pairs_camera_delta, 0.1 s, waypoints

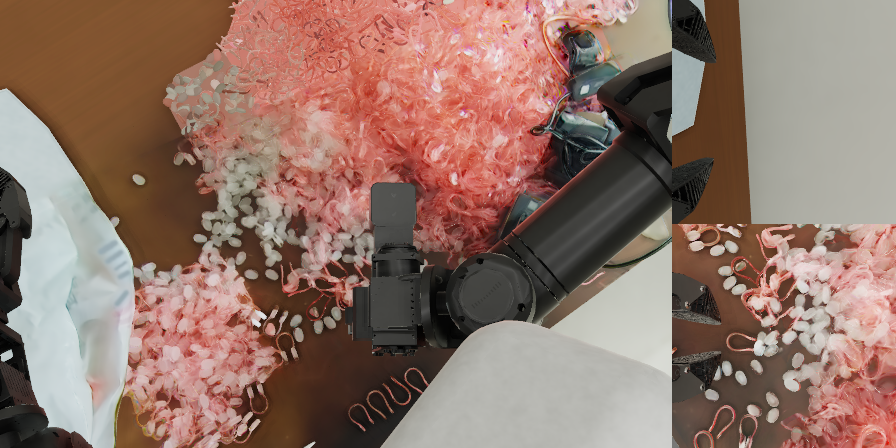R 57 124 1032, 0 20 98, 100 0 0, 27. L -393 -47 828, -41 -79 46, 90 -43 7, 92. Camera 1069, 0 -21 -98

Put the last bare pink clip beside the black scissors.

R: position x=+2 y=-8 z=+4 rotation rx=-0.1 ry=+0.9 rz=+4.0 grip=+1
